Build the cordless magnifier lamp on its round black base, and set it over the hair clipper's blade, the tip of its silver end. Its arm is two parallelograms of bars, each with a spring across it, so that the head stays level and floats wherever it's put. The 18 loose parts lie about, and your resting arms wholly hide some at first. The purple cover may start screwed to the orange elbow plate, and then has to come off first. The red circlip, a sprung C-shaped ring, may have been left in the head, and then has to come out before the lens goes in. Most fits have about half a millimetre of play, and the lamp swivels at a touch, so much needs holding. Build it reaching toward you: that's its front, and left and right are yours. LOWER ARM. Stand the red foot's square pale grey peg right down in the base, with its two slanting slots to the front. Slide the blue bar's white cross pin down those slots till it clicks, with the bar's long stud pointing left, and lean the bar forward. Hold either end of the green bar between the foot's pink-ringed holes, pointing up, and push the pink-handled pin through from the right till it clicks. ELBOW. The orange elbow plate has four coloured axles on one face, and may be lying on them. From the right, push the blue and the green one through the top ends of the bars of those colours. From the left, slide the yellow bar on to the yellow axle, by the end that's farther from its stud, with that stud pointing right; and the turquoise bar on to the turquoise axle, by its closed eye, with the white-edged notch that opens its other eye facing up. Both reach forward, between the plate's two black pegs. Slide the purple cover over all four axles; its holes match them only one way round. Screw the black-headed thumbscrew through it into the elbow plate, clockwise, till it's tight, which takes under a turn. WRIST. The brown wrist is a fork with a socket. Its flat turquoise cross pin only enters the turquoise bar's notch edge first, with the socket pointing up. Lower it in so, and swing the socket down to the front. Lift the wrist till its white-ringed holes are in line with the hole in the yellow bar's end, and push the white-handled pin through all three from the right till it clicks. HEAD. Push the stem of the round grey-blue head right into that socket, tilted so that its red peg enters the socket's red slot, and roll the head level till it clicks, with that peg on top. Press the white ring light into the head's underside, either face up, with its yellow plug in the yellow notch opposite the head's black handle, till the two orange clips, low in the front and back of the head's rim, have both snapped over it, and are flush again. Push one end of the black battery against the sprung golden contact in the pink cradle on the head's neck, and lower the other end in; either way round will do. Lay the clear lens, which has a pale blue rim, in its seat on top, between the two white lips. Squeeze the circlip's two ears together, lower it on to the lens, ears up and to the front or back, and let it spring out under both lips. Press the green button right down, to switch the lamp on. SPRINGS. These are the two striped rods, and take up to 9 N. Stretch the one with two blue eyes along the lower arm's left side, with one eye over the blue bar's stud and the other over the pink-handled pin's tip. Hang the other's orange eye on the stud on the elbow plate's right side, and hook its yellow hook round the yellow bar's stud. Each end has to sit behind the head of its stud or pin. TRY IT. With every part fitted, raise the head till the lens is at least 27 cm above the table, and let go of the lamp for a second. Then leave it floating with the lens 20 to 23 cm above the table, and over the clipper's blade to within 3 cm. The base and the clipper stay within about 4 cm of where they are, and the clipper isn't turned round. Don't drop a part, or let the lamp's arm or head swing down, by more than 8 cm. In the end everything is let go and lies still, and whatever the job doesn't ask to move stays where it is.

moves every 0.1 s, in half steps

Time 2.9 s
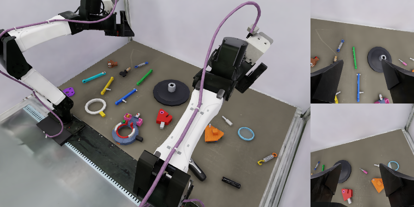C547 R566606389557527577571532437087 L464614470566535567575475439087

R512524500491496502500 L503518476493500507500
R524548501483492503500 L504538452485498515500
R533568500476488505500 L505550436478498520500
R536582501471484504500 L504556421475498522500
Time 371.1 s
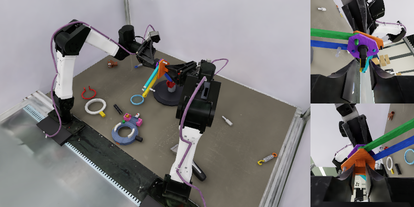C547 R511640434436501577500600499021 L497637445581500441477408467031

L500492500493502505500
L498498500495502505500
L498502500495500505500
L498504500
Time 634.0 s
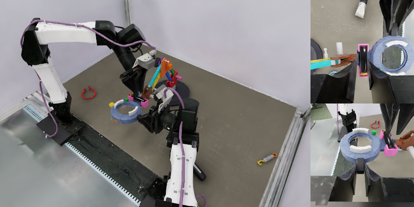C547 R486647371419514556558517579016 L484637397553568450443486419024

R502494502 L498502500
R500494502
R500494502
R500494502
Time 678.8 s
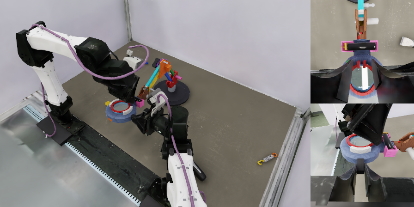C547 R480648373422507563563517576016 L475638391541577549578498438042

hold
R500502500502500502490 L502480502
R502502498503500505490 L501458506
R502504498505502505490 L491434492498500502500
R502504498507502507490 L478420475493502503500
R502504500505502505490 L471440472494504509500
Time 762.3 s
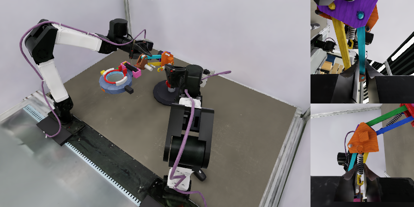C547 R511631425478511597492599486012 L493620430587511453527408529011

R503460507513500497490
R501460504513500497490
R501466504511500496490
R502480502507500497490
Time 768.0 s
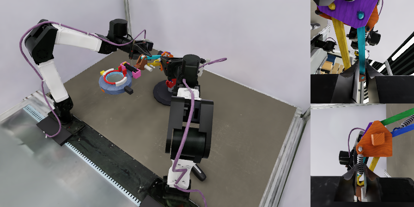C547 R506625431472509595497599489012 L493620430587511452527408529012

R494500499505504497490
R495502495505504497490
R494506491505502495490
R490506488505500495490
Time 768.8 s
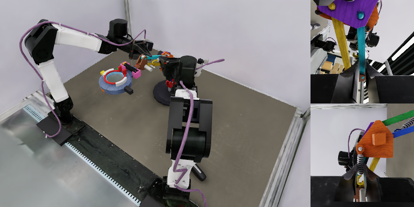C547 R505626431475507596499600492012 L493620430587511452527408529012

R486502477505498495490
R488502477505496497490
R488502479
R488502479
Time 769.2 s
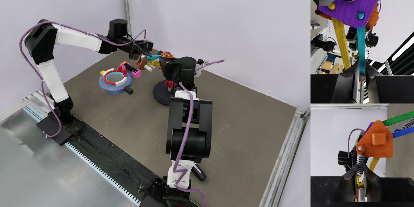C547 R505626431475506597500600494012 L493620430587511452527408529012

R488500479
R488500481
R487500483
R488498487 L501500504
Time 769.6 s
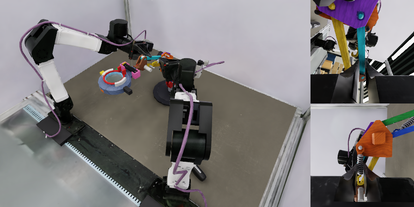C547 R505626430476506597500600494012 L493620429587511451528408529012

R488498489 L503500507
R489498494 L503500507
R489496496 L504498509
R491496496 L504498509
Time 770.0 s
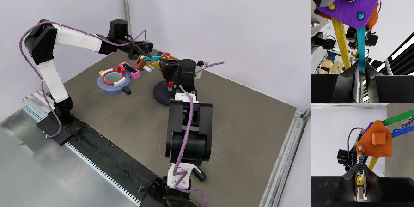C547 R505626429475506597501600494012 L492620429586511450528408529012

R491496496 L502498509
R491496496 L503498507
R491496496 L503498507
R493496496 L503498505
R493496496 L503498505
R493496496 L503498505
R492496498 L503498505
R492496498 L503498505
R492496498 L504498503
R494496499 L504498503
R494498499 L504498503
R494498499 L503498505
R494498499 L503498505
R494498499 L504500503
R496498499 L504500503
R496498499
R496498499 L503500505
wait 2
R495498497
R493500494
R491500492
R490502490
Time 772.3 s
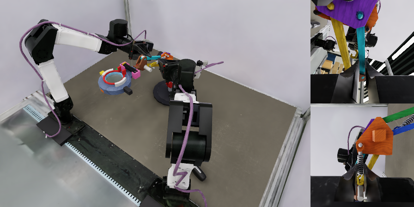C547 R504626428474506596501600494012 L493620429587511451527408529012

R488502489
R488504489
R489504492
R493504496
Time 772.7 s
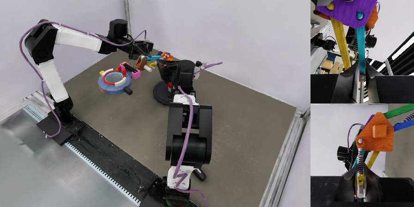C547 R503626427473505596501600495012 L493620429587511451527408529012

R496502499
R498504500
R498504500
R498504500
R498504500
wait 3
R498504500
hold
hold
R500502500502502498490
R504502501505500497490
R504504499507500493490
R506506499512500492490
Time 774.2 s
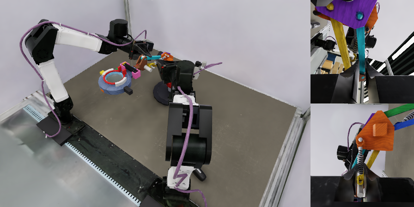C547 R502626427473505596502600496012 L493620429587510451527408528012

R508506500514502491490
R510506502514502491490
R509506504514502491490
R511506506516502491490
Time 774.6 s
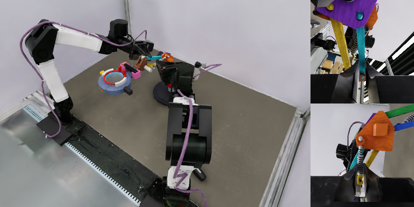C547 R502627426473502596505600500012 L493620429586510451527408528012

R511506506517502489490
R511506506517502489490
R511504506514502493490
R511502504511502494490
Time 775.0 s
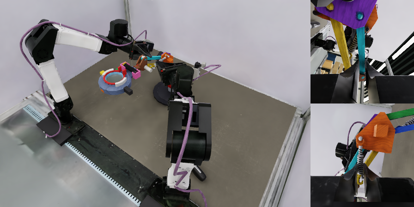C547 R502628426473498596508600504012 L493620429586510451527408528012

R511502504509502496490
R511502504507502495490
R511502504507502497490
R511502504507502497490
R511500504507502497490
R511502504507502497490
R511502504505502497490
R511502504505502497490
R511500504505502497490
R511500504505502497490
R511500504505502497490
R507500504504500499490
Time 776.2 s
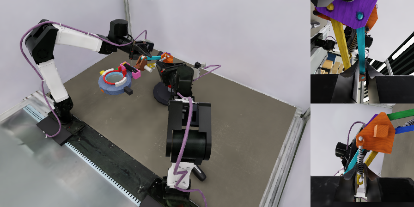C547 R502628426473497596509599505012 L493620429586510451527408528012

R502498502502496500490
R505498503
R507500506504498499490
R509500508
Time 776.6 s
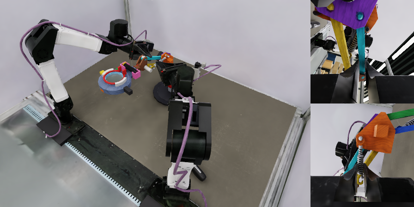C547 R502628426472497596509599505012 L493620429586511451527408528012

R512500511506498499490
R512500511
R511498508
R511498508
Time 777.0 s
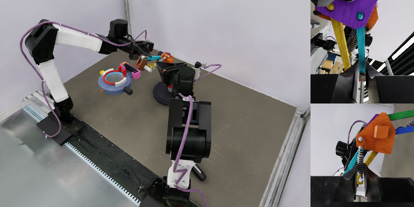C547 R503628426470496595509599507012 L493620429586511451527408528012

R511498508
R511498508
R511498508
R509498508
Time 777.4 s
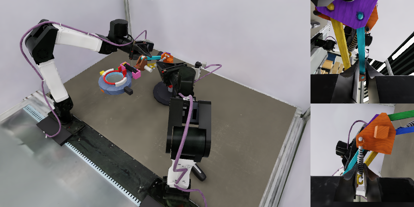C547 R503628426470495595509599508012 L493620429586511451527408528012

R509498508
R507498507
R507498506
R505498505
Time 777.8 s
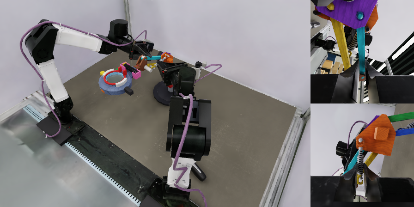C547 R503628427470495595509599509012 L493620429586511451527408528012

R505498503
R504498503
R504498503
R504498503
R504498503
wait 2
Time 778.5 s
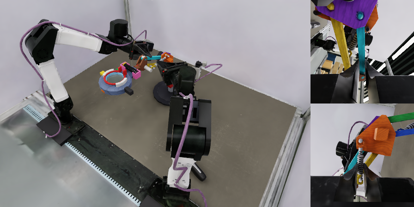C547 R503628427470495595509599508012 L493620429586511451527408528012

hold
R504500503
R503498505
R503498505500502498490
R503500507
R507498507
R512498511
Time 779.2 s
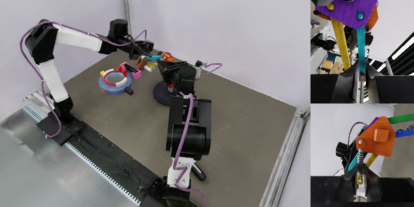C547 R504628428470495595509599508012 L493620429587511451527408528012

R514498511
R514498511
R509498506
R509500504 L499500496
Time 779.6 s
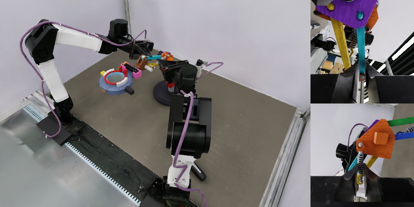C547 R504627429470495595509599508012 L493620430587511452527408528012

R507500504 L497500495
R508500502 L497500495
R508500502 L497500495
R508500502 L497500495
R507500504 L497500495
R505500503 L497500495
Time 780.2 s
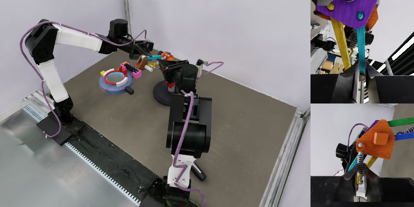C547 R505627429469495595510599508012 L493620430587511452527408528012

R506500501 L497500495
R504500501 L497500495
L497502495
L497502495
L496500497
R504500503 L498502498
R505498505 L498502498
R507498507 L498502498
R509498508
R507498507
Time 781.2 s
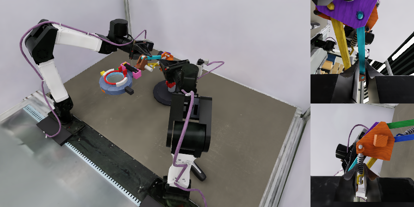C547 R505627430469495595510599508012 L493620430587511452527408529012

R507496507
R507498507 L498502498
R507498506 L498500498
R507498506500504500523 L498502498
R507498506500504500523 L498502498
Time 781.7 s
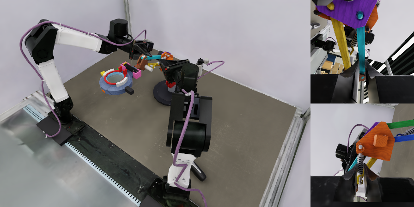C547 R505627430468494595510599509022 L493620430587511452527408529012

R507498506500504500520 L498500498
R511510506496508501500 L499500496
R511516506493508503500 L499500496
R511516506493508503500 L499502496
R509516506493508503500 L499502496
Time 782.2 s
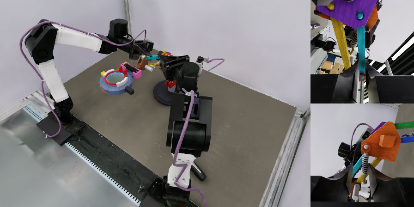C547 R505625430467493594511599512034 L493620430587511452527408529012

R509516506493506503500 L498500498
R507516504493506503500 L498500498
R502516502494502501500
R500516500494500501500
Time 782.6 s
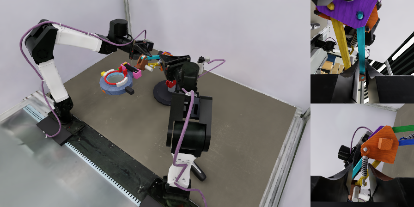C547 R506625431471493595511599511034 L493620430587511452527408528012

R498516500494498501500
R496514499
R496512499
R496508497
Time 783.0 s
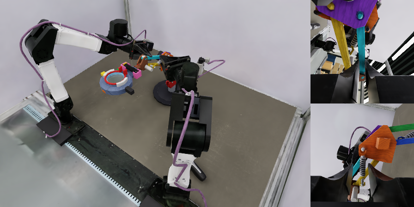C547 R506626431471494595510599509034 L493620430587511452527408528012

R496506497
R498504498
R498504498
hold
R498504498
hold
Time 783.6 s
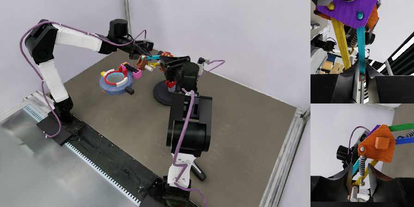C547 R506626431470495595510599509034 L493620430587511452527408528012

hold
hold
R509504473
R521502447
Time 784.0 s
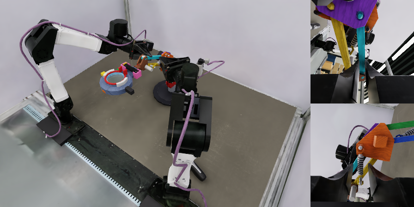C547 R506629429469497595510599506034 L493620430587511452527408528012

R544502433501502494500
R565482430508508489500
R578486436508510483500
R552492457507506485500
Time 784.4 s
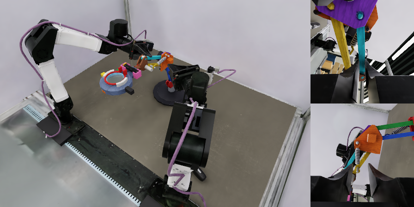C547 R516630420474497596513599506034 L493620429587511452527408529012

R550496463506506483500
R554500464506506481500
R574502458507510477500
R587498454507514475500
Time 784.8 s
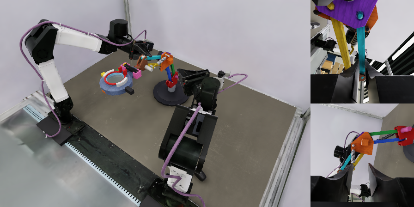C547 R526632415479499598519598505034 L493620429587511452527408529012

R582496456508512473500
R574496456508510471500
R574498456508508471500
R576500456506508471500
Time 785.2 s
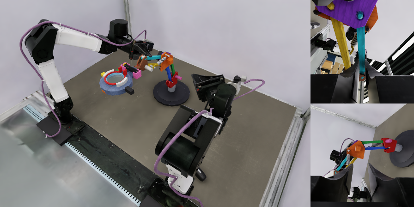C547 R540634409486500599529596504034 L493620429587511452527408529012

R576498456508508471500
R578500459508510471500
R577502463508510469500
R579504463506510471500
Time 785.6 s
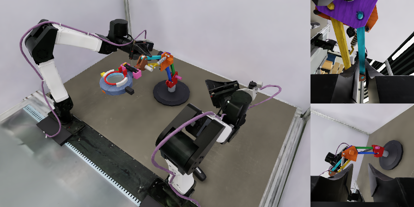C547 R553636403493500600538592503034 L493620429587511452527408529012

R581502463506510469500
R583498464506510469500
R580492467509510467500
R559482479508506469500
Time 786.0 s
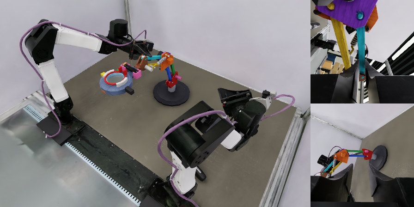C547 R566641397499501600544590499034 L493620429587511452527408529012

R552472484510504469500
R546468487510504471500
R548470485508506473500
R547474487507506477500
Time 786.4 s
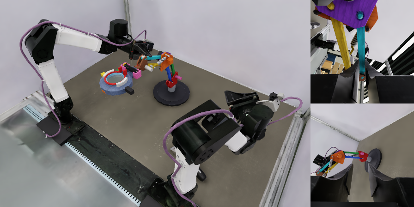C547 R571641394502500600550586500034 L493620429587511452527408529012

R541474490506504479500
R536476493506504479500
R532476492506504481500
R532474494506504481500
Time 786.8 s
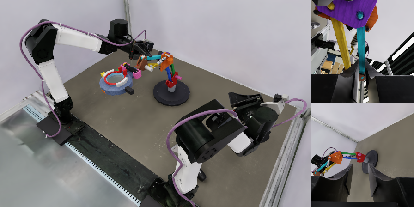C547 R575642393503499600553585499034 L493620429587511452527408529012

R532474494506504481500
R534474495506506483500
R527476495505504485500
R523474498505504485500
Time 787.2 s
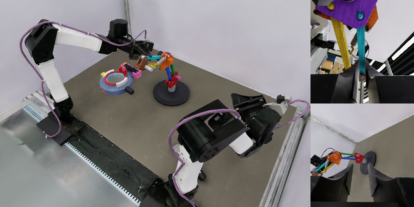C547 R577642392504499600555584499034 L493620429587511452527408529012

R518472500505502487500
R518472502505502487500
R518472502505502487500
R518474502505504487500
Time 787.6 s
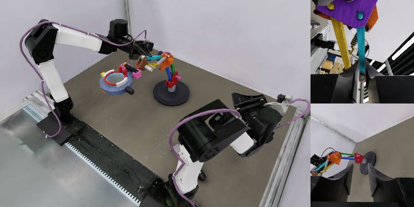C547 R578640392503497600558582500034 L493620429587511452527408529012

R514478501504504489500
R510488500504502493500
R504494499
R504496499
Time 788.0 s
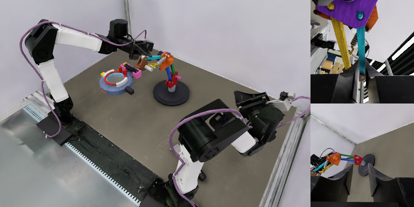C547 R579639392504496600561580501034 L493620429587511452527408529012

hold
hold
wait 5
L500500500500500500515
L500500500500500500515
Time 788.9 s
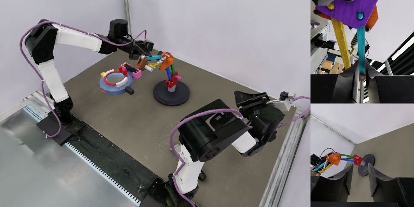C547 R579639392504496600561579501034 L493620429587511452528409529018

L500500500500502500514
hold
L498494500
L500494498
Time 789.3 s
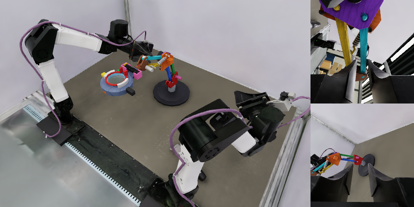C547 R579639392504496600561580501034 L493621430587512452529409530025

L500494498
L500494498
L498494500
L498494500
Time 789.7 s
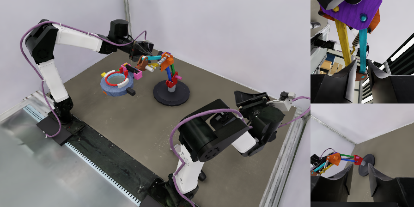C547 R579639392504496600560580501034 L493621430587512452529409530025

L498494498
L498496498
hold
hold
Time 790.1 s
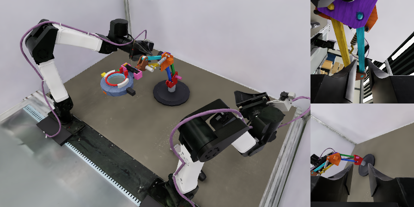C547 R579639392504496600560580501034 L493620429587511451528408529025

hold
hold
hold
hold
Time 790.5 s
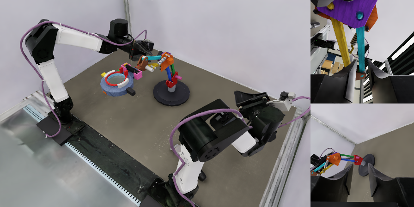C547 R579639392504496600560580501034 L493620429587511451528408529025

hold
hold
hold
hold
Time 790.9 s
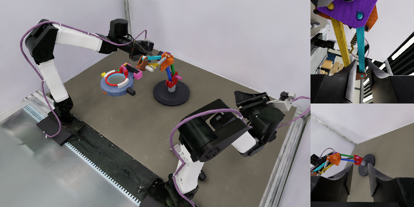C547 R579639392504496600560580501034 L493620429587511451528408529025

hold
hold
hold
hold
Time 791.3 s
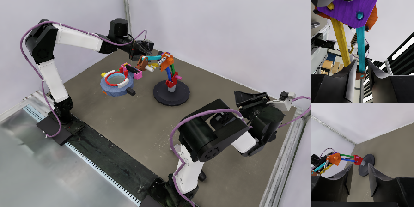C547 R579639392504496600560580501034 L493620429587511451528408529025

hold
hold
L505502497500496500500
L508502491502494500500
L507502493502494500500
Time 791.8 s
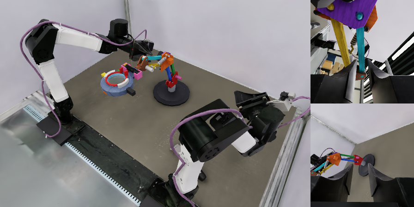C547 R579639392504496600560580501034 L493620430587511452527408529025

L505502495500494500500
L503502495
L502502492
L502502492
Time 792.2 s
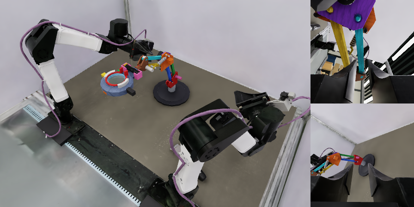C547 R579639392504496600560580501034 L494620430587511453527408528025

L502502492
L502502492
L499500494
L498496498
